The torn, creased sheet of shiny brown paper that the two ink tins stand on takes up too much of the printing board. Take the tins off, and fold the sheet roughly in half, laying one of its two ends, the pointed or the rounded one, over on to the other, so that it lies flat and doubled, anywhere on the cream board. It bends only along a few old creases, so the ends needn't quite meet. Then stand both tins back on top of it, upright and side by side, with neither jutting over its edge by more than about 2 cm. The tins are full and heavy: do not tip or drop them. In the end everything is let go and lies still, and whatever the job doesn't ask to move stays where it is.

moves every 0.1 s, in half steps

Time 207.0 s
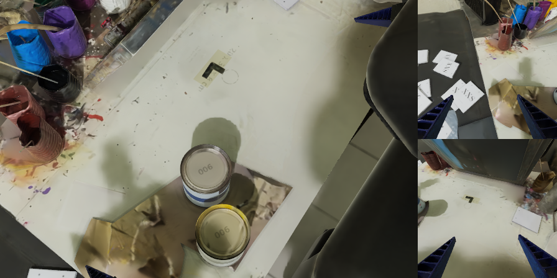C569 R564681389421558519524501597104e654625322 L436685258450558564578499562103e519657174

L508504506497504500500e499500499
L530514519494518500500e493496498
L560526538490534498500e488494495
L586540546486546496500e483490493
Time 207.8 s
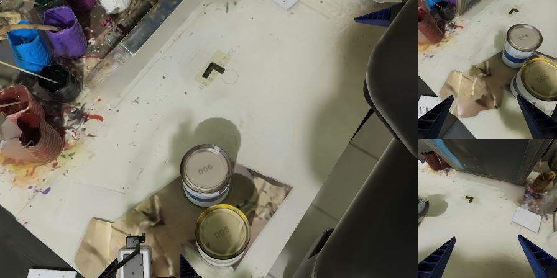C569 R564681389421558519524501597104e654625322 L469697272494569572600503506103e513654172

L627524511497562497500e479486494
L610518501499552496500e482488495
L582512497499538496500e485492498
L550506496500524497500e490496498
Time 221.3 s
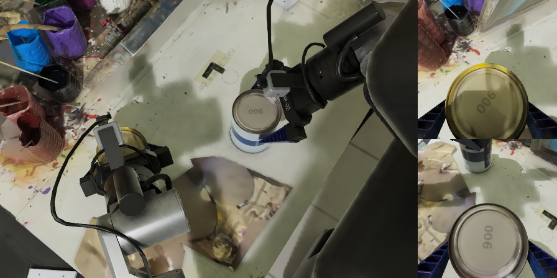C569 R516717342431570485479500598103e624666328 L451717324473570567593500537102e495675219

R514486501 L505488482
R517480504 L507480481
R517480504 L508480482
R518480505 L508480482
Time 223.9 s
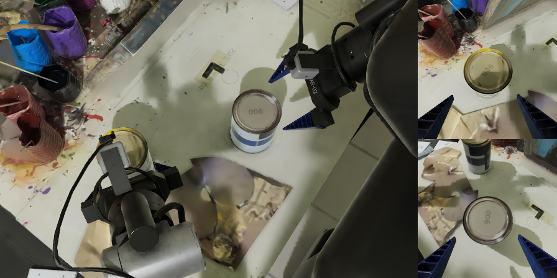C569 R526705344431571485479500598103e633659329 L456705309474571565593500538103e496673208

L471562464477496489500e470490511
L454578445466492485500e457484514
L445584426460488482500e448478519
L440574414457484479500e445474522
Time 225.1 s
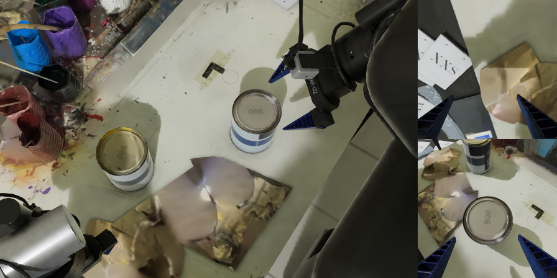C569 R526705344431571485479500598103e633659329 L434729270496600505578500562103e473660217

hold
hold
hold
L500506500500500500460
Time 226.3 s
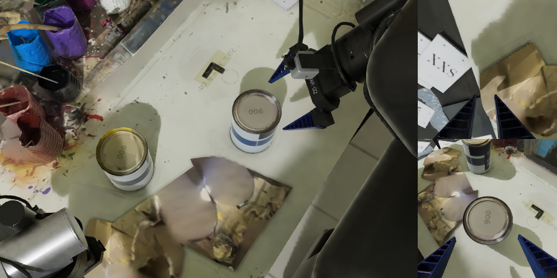C569 R526705344431571485479500598103e633659329 L434733270496600505579500562030e472659216

L500508500
L500510500
L500512500
L501512501e495494494
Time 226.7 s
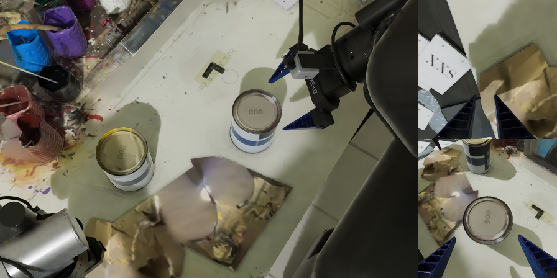C569 R526705344431571485479500598103e633659329 L434735270496600505579500562030e472659216

L503506500500500500469e493492493
L497500497500500500469
L499500501501500501484
L497500503501500501492
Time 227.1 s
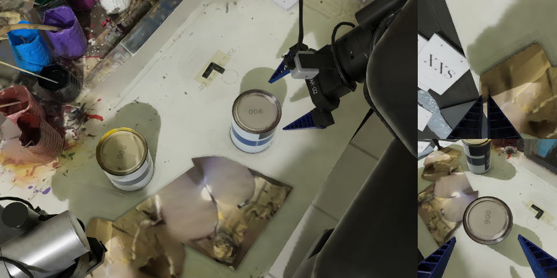C569 R526705344431571485479500598103e633659329 L434735270496600505579500562008e472658215

L500500500500500500492
L500500500500500500492
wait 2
L500488500
L501476501504500502492
L501470501505500503492
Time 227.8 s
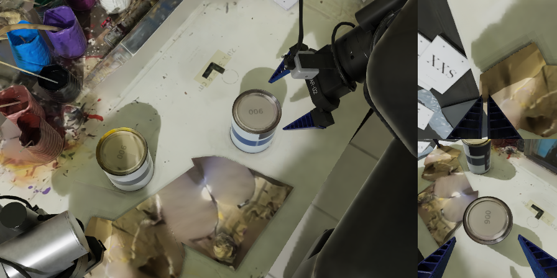C569 R526705344431571485479500598103e633659329 L434732270495600507579500562008e471658214

L503474497
L503474500504500502492
L504474502505502503492
L506474500e492484475
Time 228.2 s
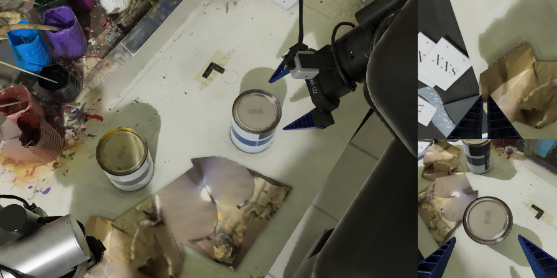C569 R526705344431571485479500598103e633659329 L435727270494599510579499561008e471656211

L507474502504500502492e489480478
L505472503504502504492
L510474502504502504492
L510474502
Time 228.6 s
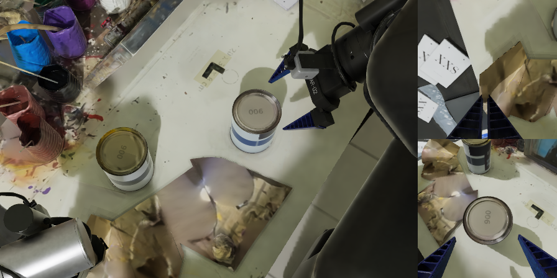C569 R526705344431571485479500598103e633659329 L436721271491599513579499561008e470653207

L508474503504502502492
L510474505e491480481
L511474504504502502492e488476481
L511474506504504504492
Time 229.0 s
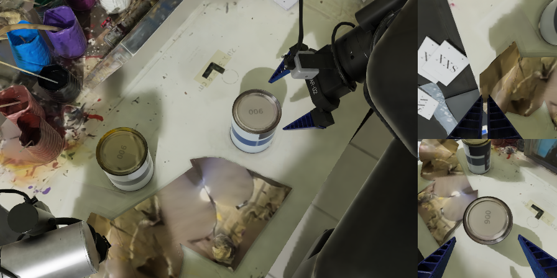C569 R526705344431571485479500598103e633659329 L438715272490598516580498560008e468650204

L512476505503502503492
L514476504504502502492
L512476505504504502492e492480485
L514478504503504503492e490476485
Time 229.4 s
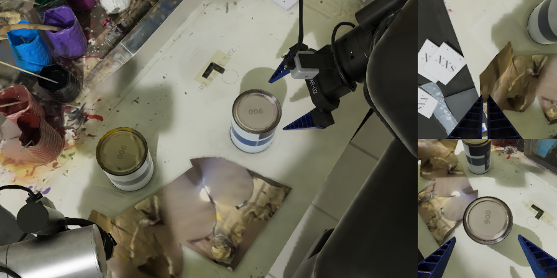C569 R526705344431571485479500598103e633659329 L441711272489598518581498558008e468648201

L514476507
L516476510504504502492
L516476510504504502492
L518478505503502503492
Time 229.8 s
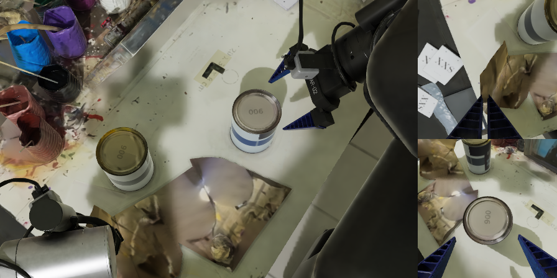C569 R526705344431571485479500598103e633659329 L444706274488597521583498556008e467646200

L518480505503502503492e491476490
L517482507504504502492e489472488
L518480508504506502492
L521480508
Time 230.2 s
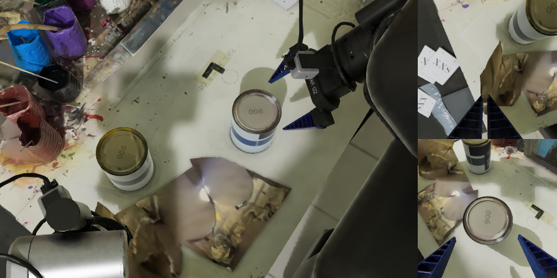C569 R526705344431571485479500598103e633659329 L448702275487596524584498554008e466642198

L518482508501504501492
L519482510504506502492
L522482510506504500492e492478494
L524484509504504499492e489474494
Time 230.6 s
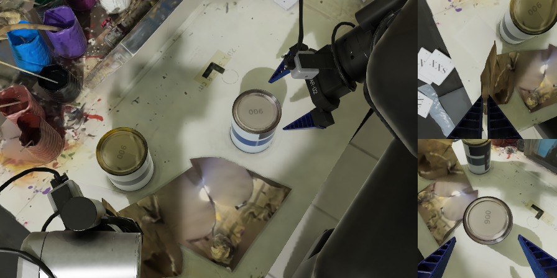C569 R526705344431571485479500598103e633659329 L452698277488596527585496552008e465640198

L521484508503506500492
L521484511504506499492
L523486511504506496492
L523486511504506496492
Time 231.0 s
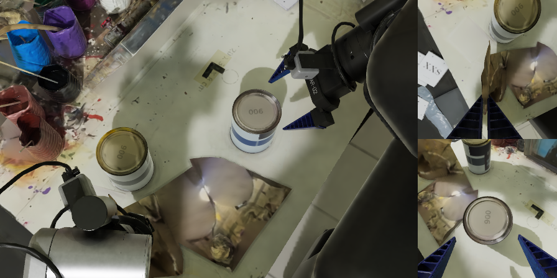C569 R526705344431571485479500598103e633659329 L457695279491595530587493548008e464638197

L522486513504506499492
L523486511504506499492e494488500
L526488512504506496492e494486500
L523490511504506496492
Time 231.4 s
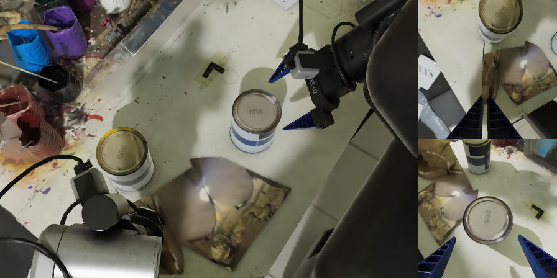C569 R526705344431571485479500598103e633659329 L462693281494594533589490544008e463637198

L523490511504506496492
L525492513503506497492
L526492514503508497492
L529494512504508496492
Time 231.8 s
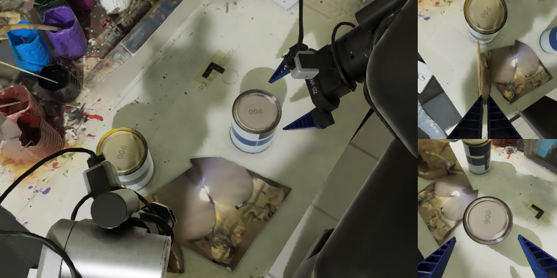C569 R526705344431571485479500598103e633659329 L467691284498594535591487540008e463637199

L526494512504506496492
L528496510502506496492
L528498513502506496492
L528498513503508495492
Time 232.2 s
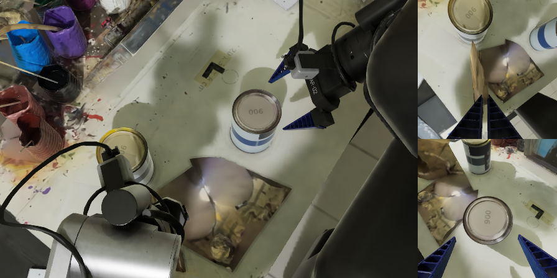C569 R526705344431571485479500598103e633659329 L472691286502593537592484536008e463639200

L528498510503508495492
L526498512502506496492
L528500513502506496492
L529502512502506496492
